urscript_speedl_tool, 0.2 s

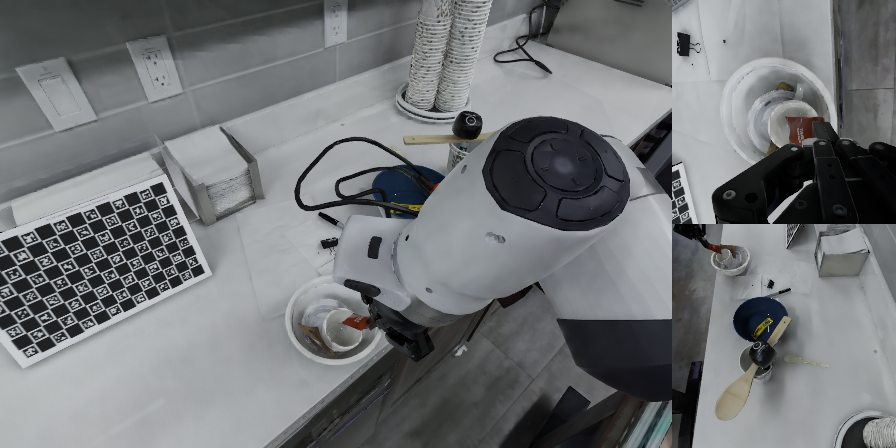R 59 440 234, -16 95 26, 51 31 -80, 3. Camera 570, 1 73 68, 100 -1 0

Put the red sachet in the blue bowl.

speedl(in_tool([0.116, -0.069, -0.004, 0.10, 0.09, 0.22]), a=5)
rq_move(254)
